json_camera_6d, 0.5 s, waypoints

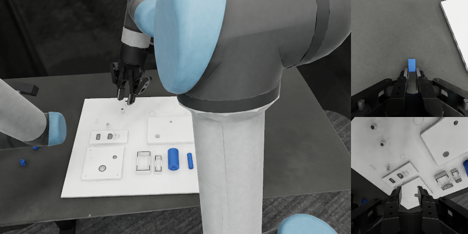R -144 -60 839, -23 88 42, 84 40 -36, 29. L -431 25 916, 9 31 95, 97 17 -15, 11. Camera 726, 0 -68 -74
{"right": {"position": [-0.144, -0.060, 0.839], "rotation": [0.484, -0.273, 0.831, 0.843, 0.399, -0.360], "gripper": 0.029}, "left": {"position": [-0.431, 0.025, 0.916], "rotation": [0.204, -0.935, 0.291, 0.975, 0.166, -0.148], "gripper": 0.011}}

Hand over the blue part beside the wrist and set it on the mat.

{"right": {"position": [-0.144, -0.060, 0.839], "rotation": [0.484, -0.273, 0.832, 0.843, 0.399, -0.360], "gripper": 0.029}, "left": {"position": [-0.431, 0.032, 0.923], "rotation": [0.200, -0.938, 0.281, 0.975, 0.163, -0.151], "gripper": 0.000}}
